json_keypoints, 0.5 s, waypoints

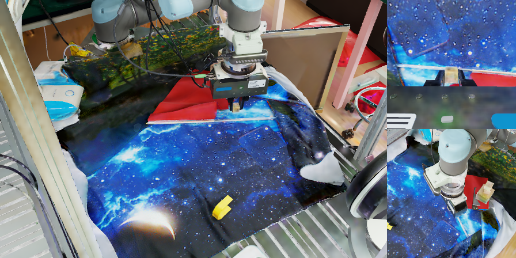R 548 139 91, 0 0 -100, -38 -92 0, 19. Camera 1196 -382 930, -57 34 -75, 51 86 0
{"arm": {"points": [547.7, 139.1, 211.3, 555.3, 157.2, 91.3, 540.4, 121.3, 91.3]}}

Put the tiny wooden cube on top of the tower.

{"arm": {"points": [406.5, 201.8, 299.0, 410.0, 211.1, 179.0, 402.3, 192.7, 179.1]}}
